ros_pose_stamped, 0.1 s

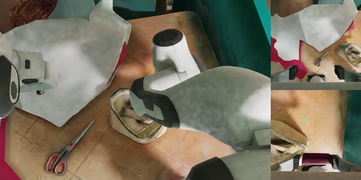R 281 -211 162, -26 -13 -96, -10 -98 16, 59. L 326 191 318, -1 1 -100, -3 -100 -1, 78. Camera -5 -40 1053, 37 -6 -93, -17 -99 0
right_pose: {position: {x: 0.2811, y: -0.2115, z: 0.1621}, orientation: {x: 0.987, y: -0.062, z: -0.129, w: 0.072}}
right_gripper: {position: 0.0587}
left_pose: {position: {x: 0.3258, y: 0.1913, z: 0.3175}, orientation: {x: -1.000, y: 0.017, z: 0.005, w: 0.004}}
left_gripper: {position: 0.0780}

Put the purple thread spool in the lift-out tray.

right_pose: {position: {x: 0.2890, y: -0.1792, z: 0.1616}, orientation: {x: 0.985, y: -0.126, z: -0.106, w: 0.045}}
right_gripper: {position: 0.0461}
